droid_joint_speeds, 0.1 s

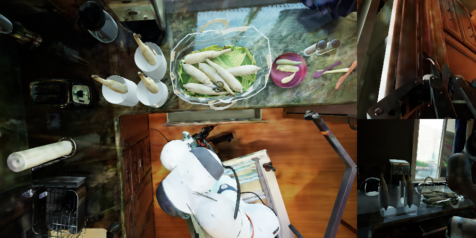R joints 20 57 5 -133 -86 109 68, 325 -55 64, 25 -88 -40, -62 17 -77, 10. Camera 490 51 1066, -4 9 -100, -31 -95 -7

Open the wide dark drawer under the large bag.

[0.05, 0.01, 0.04, -0.06, 0.06, -0.01, 0.08, 1.00]
